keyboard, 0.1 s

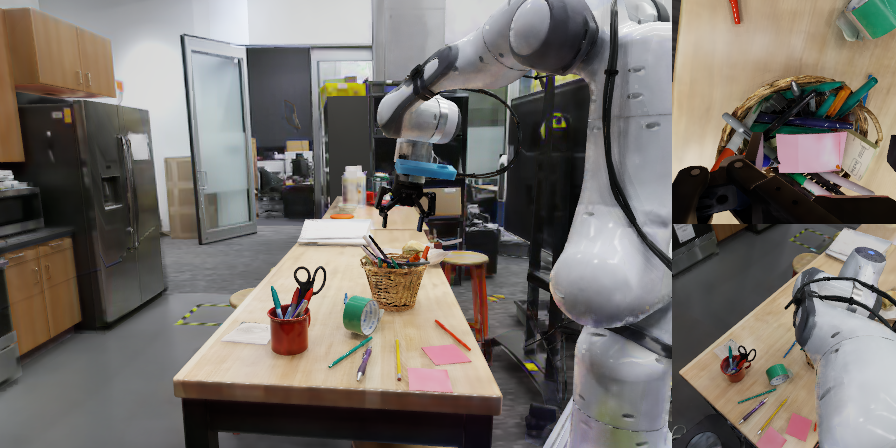R 163 206 1055, -13 99 -3, -98 -14 -12, 85. Camera 421, 0 18 98, 100 1 0

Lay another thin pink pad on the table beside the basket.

> w2
